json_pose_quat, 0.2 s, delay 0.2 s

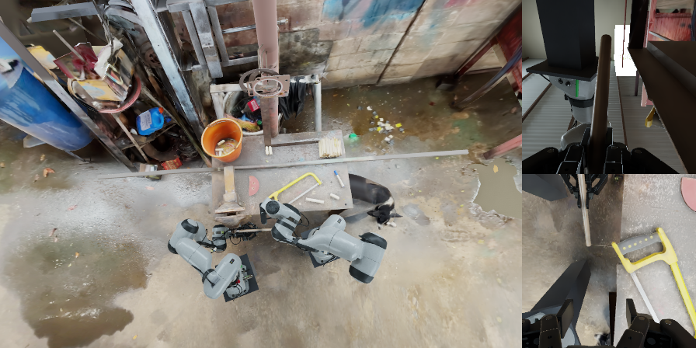R 216 -105 241, 1 -11 -99, 97 -24 4, 61. L 199 47 -49, -26 -91 33, 96 -28 0, 18. Camera 4 -6 1889, 29 -5 -96, -34 -94 -6
{"right": {"position": [0.216, -0.105, 0.241], "rotation": [0.045, 0.788, 0.613, -0.029], "gripper": 0.061}, "left": {"position": [0.199, 0.047, -0.049], "rotation": [0.488, 0.464, 0.350, -0.651], "gripper": 0.018}}

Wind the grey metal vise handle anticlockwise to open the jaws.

{"right": {"position": [0.196, -0.073, 0.181], "rotation": [0.051, 0.787, 0.613, -0.036], "gripper": 0.056}, "left": {"position": [0.198, 0.033, -0.021], "rotation": [0.527, 0.406, 0.316, -0.677], "gripper": 0.050}}
